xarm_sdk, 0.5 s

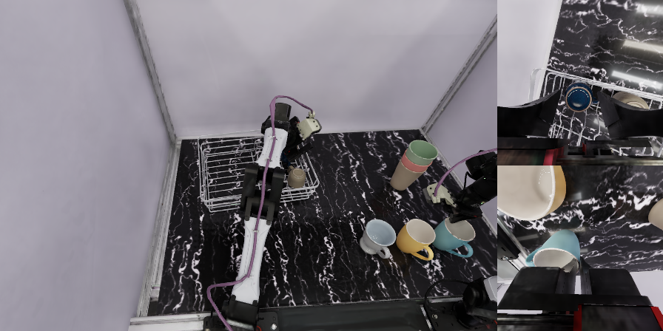R 253 -368 92, 1 23 -97, 99 -15 -3, 6. L 579 81 103, 40 -63 -67, -92 -31 -26, 83. Camera -115 290 836, 64 -3 -77, -5 -100 0
right.set_servo_cartesian([252.8, -367.5, 92.3, -178.5, -13.0, 80.8])
right.set_gripper_position(62)
left.set_servo_cartesian([579.2, 80.8, 102.9, -159.0, -44.1, -86.4])
left.set_gripper_position(802)

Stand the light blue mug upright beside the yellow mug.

right.set_servo_cartesian([253.8, -368.4, 84.1, -178.1, -12.5, 79.5])
right.set_gripper_position(0)
left.set_servo_cartesian([584.5, 81.6, 88.4, -159.8, -43.1, -84.6])
left.set_gripper_position(794)
